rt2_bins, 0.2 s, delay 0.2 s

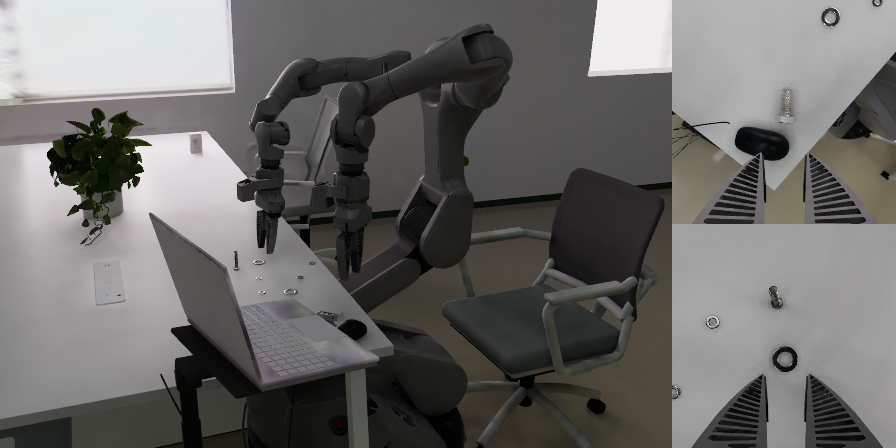R 497 -128 48, 9 2 -100, 22 -98 0, 45. L 414 343 152, 0 0 -100, -77 -64 0, 45. Camera 964 1745 817, -32 -88 -34, -94 34 0

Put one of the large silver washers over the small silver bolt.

0 138 131 119 128 129 128 170 128 128 128 128 128 128 156
